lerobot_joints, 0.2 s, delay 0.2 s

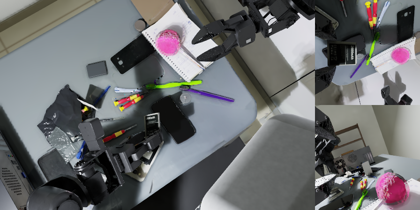R joints -39 -43 43 -47 -110 84 34, 403 -165 177, 14 98 -15, -36 -9 -93, 74. L joints -4 54 -32 -120 93 47 11, 283 49 109, 16 -73 -66, -39 -67 64, 54. Camera 197 84 1040, 15 -10 -98, -53 -85 0
{"right_j1.pos": -38.5, "right_j2.pos": -43.4, "right_j3.pos": 43.4, "right_j4.pos": -46.8, "right_j5.pos": -110.2, "right_j6.pos": 83.6, "right_j7.pos": 34.2, "right_grip.pos": 80, "left_j1.pos": -4.2, "left_j2.pos": 54.2, "left_j3.pos": -32.2, "left_j4.pos": -120.0, "left_j5.pos": 92.6, "left_j6.pos": 47.1, "left_j7.pos": 11.3, "left_grip.pos": 58}

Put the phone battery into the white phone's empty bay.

{"right_j1.pos": -41.1, "right_j2.pos": -45.5, "right_j3.pos": 51.6, "right_j4.pos": -47.9, "right_j5.pos": -114.5, "right_j6.pos": 80.4, "right_j7.pos": 36.4, "right_grip.pos": 80, "left_j1.pos": -11.2, "left_j2.pos": 59.0, "left_j3.pos": -38.1, "left_j4.pos": -128.9, "left_j5.pos": 78.7, "left_j6.pos": 59.4, "left_j7.pos": 13.2, "left_grip.pos": 38}
